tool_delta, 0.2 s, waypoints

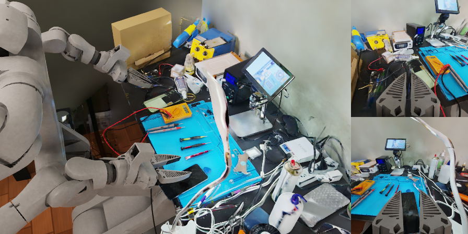R 19 812 594, 80 44 41, 46 0 -89, 59. L -118 851 1060, 77 62 13, 16 0 -99, 12. Camera 920, 0 70 71, 100 0 0

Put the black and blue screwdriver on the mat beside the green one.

R500500500500500500501 L513517508502501498496
